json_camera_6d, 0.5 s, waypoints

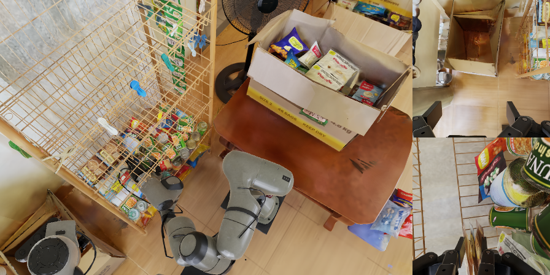R -393 83 1359, -64 -58 51, 7 62 78, 25. L -404 364 845, -30 38 87, 57 -66 49, 88. Camera 1757, 0 -43 -90
{"right": {"position": [-0.393, 0.083, 1.359], "rotation": [0.765, -0.535, 0.359, 0.066, 0.619, 0.783], "gripper": 0.025}, "left": {"position": [-0.404, 0.364, 0.845], "rotation": [-0.764, -0.645, 0.014, 0.569, -0.664, 0.485], "gripper": 0.088}}

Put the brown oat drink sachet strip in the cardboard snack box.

{"right": {"position": [-0.347, 0.048, 1.369], "rotation": [0.806, -0.419, 0.419, -0.060, 0.645, 0.762], "gripper": 0.000}, "left": {"position": [-0.404, 0.364, 0.845], "rotation": [-0.765, -0.644, 0.013, 0.568, -0.664, 0.486], "gripper": 0.088}}
